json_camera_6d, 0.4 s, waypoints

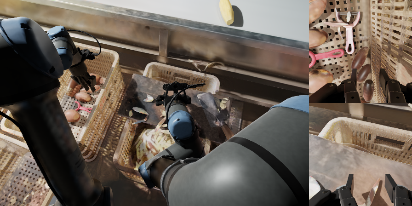R 71 -36 857, -2 -35 94, 100 -5 1, 48. L -323 -70 994, 18 66 73, 91 18 -39, 36. Camera 1053, -1 -47 -88
{"right": {"position": [0.071, -0.036, 0.857], "rotation": [-0.040, -0.937, -0.348, 0.999, -0.046, 0.009], "gripper": 0.048}, "left": {"position": [-0.323, -0.070, 0.994], "rotation": [0.382, -0.732, 0.564, 0.906, 0.175, -0.386], "gripper": 0.036}}

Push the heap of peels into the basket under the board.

{"right": {"position": [0.069, 0.021, 0.838], "rotation": [-0.040, -0.936, -0.349, 0.999, -0.046, 0.010], "gripper": 0.048}, "left": {"position": [-0.317, -0.121, 0.895], "rotation": [0.382, -0.735, 0.561, 0.906, 0.178, -0.384], "gripper": 0.036}}
